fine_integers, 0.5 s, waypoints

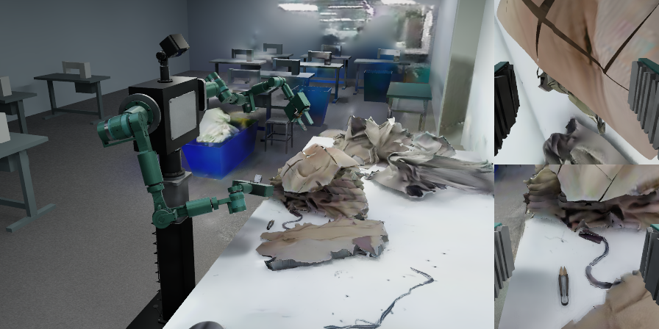R 416 -15 272, 8 94 -34, 100 -9 0, 62. L 472 567 412, 61 -40 -68, -59 35 -73, 56. Camera 949 -1676 1015, -32 88 -34, 94 34 0
41579,-1459,27185,-15370,-14070,-10724,6219,47176,56745,41218,-12607,22575,-9886,5589

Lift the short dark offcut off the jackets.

41487,-1544,26950,-15414,-14026,-10706,6209,52135,42044,39389,-16423,24813,-7285,5640
